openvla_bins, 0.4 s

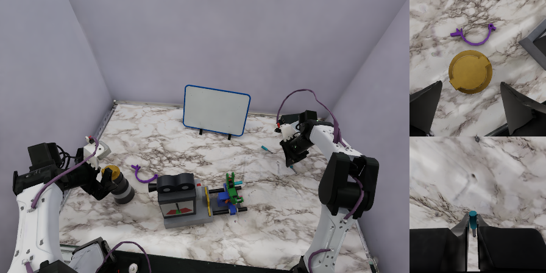R 355 107 893, -17 42 89, 87 -37 34, 10. L -325 134 700, 43 -8 90, 81 47 -35, 87. Camera 810, 3 -63 -78

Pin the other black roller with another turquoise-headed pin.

117 135 125 125 163 171 0 128 128 128 128 128 128 254
